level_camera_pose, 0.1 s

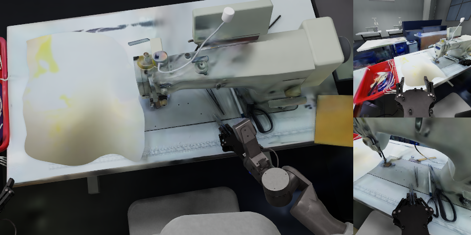R 146 1032 265, -41 56 71, 87 0 50, 15. L -419 817 90, 22 27 94, 97 1 -23, 70. Camera 1057, 0 96 28, 100 0 0
R536758316459556571587500550015 L395704273522527594597501477070

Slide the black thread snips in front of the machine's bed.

R536758316457556571585500552000
